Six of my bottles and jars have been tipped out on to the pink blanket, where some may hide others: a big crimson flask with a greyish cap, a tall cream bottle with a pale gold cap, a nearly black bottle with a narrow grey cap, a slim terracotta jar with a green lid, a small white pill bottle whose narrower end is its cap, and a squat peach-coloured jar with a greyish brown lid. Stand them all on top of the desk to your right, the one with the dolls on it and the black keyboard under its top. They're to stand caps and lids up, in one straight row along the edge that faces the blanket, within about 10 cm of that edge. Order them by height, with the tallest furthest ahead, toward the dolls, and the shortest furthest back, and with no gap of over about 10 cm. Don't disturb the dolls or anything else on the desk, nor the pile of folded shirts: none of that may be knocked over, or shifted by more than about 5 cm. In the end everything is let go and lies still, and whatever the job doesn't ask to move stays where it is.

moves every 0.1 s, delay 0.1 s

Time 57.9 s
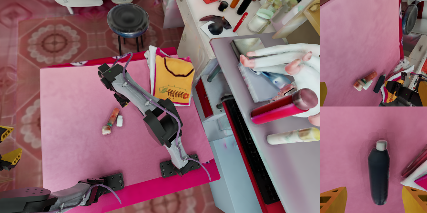C571 R483677313524597508579476557055 L386645260522566572511425565093

R505496502501498495500
R504498500500499497500
R503500499
hold
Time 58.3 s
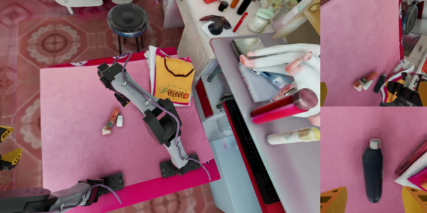C571 R484676313527596509577473558055 L386645260522566572511425565093

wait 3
R502515500
R505526501
R505528501
R504527504
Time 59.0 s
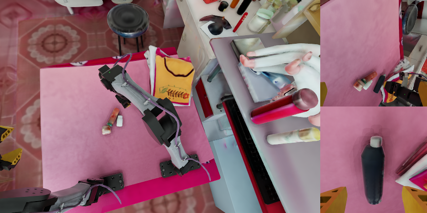C571 R486681311530595506576472559055 L386645260522566572511425565093

R501524508503500503500
R502524507502500502500
R503522508502501502500
R503518508502501502500
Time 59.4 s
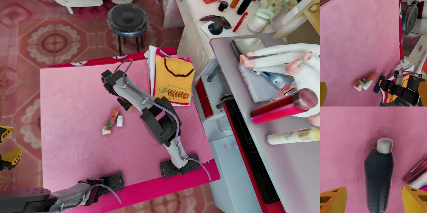C571 R486686311529595507575473560055 L386645260522566572511425565093

R505517507502501502500
R505516507
R505515506
R504514507502501502500
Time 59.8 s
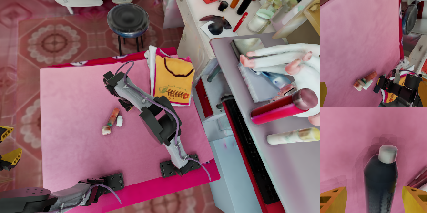C571 R487690312529596507575473560055 L386645260522566572511425565093

R505515506
R505513505
R504511505
R503508505
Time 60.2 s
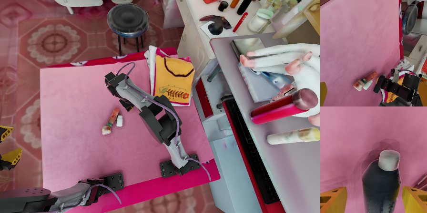C571 R488692312528596508575473560055 L386645260522566572511425565093

R503507505
R503507504
R504507504
R503506503
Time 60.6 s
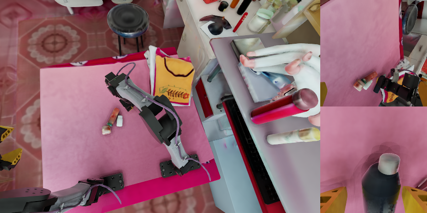C571 R488693313528596508576473560055 L386645260522566572511425565093

R502504502
R501503502
R501503502
R501503502501501500460
R501503502501501500460
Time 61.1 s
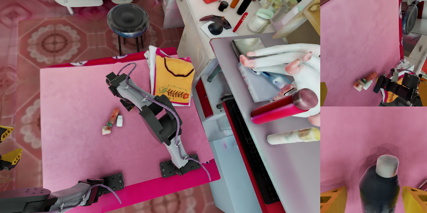C571 R488693313528596509576473559038 L386645260522566572511425565093

R501502501500501500463
R500501500500501500466
R500501500500501500466
R500502500500501500466
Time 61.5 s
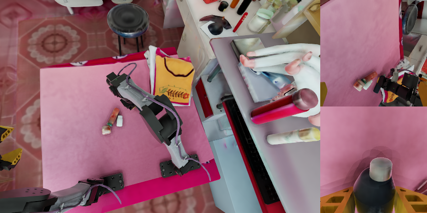C571 R489693313528596509576473559035 L386645260522566572511425565093

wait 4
R500492500
R500482500
R499468497501501501490
R498454493503502502490
R500436482506505506490
R502420473510507509490
R502426476510506509490
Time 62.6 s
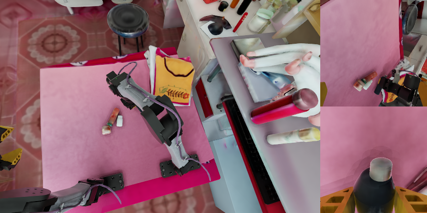C571 R489686312526596510579473555035 L386645260522566572511425565093

R509427468510508512490
R517435462510510513490
R530438459510513516490
R533434463512514520490
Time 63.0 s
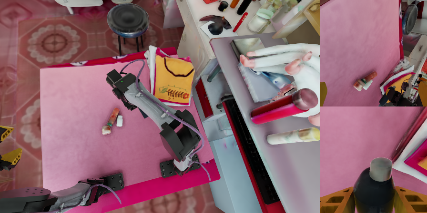C571 R494669304518596519586475544035 L386645260522566572511425565093

R534441473512513521490
R534452482511512520490
R533463488509511518490
R532468491509509517490
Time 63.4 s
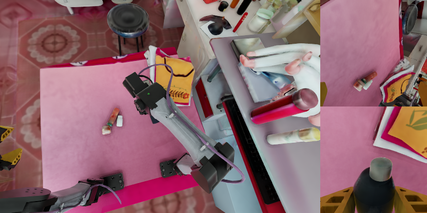C571 R508656298508596528595484528035 L386645260522566572511425565093

R530467495510507517490
R530466497512505516490
R518470498511501514490
R518471498512500512490
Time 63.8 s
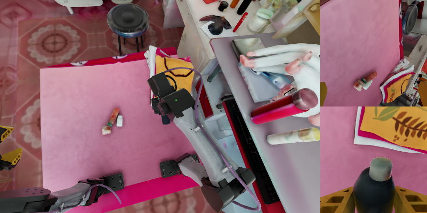C571 R522650298503594535599492513035 L386645260522566572511425565093

R520471499513500511490
R528469500515501511490
R519470500515499509490
R518470499516498508490
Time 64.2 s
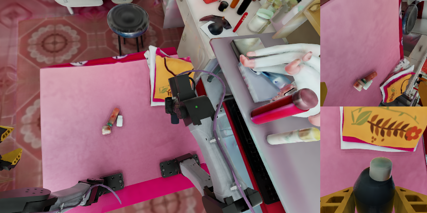C571 R533646298502591541600496503035 L386645260522566572511425565093

R519469499517498507490
R527467499519500507490
R518468500518499506490
R516468499519498505490
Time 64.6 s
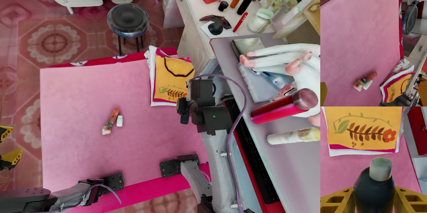C571 R545642297503587548600500494035 L386645260522566572511425565093

R518467499520498503490
R525465498522501502490
R514466500520498501490
R512465499521497500490
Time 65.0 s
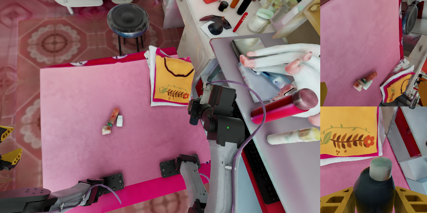C571 R555639295508583556599502484035 L386645260522566572511425565093

R516464498523498498490
R521462496524501497490
R523458494526502495490
R521456494527501493490
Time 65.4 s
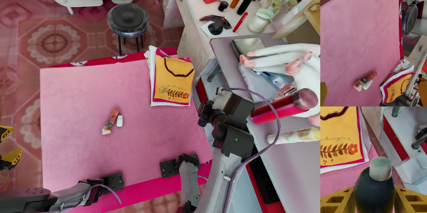C571 R565635291514576563597503474035 L386645260522566572511425565093

R517459496525500493490
R515457495525499491490
R516454494526500489490
R512456494524499488490
